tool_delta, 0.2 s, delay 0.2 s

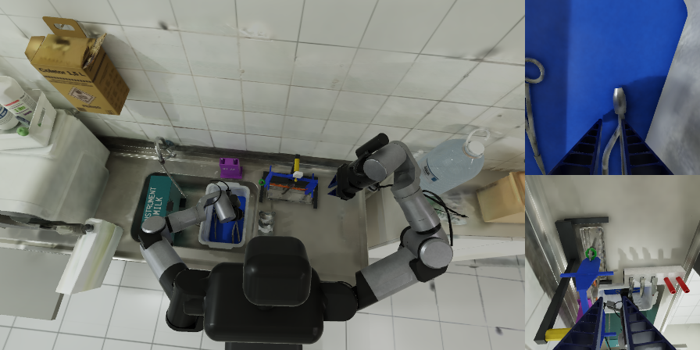R 255 902 297, -23 97 1, -11 -1 -99, 24. L -134 1299 274, 6 100 6, 99 -7 9, 24. Camera 1326, 1 93 37, 100 -1 0

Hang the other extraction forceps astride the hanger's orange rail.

R500500500500500500499 L500500500502500500476
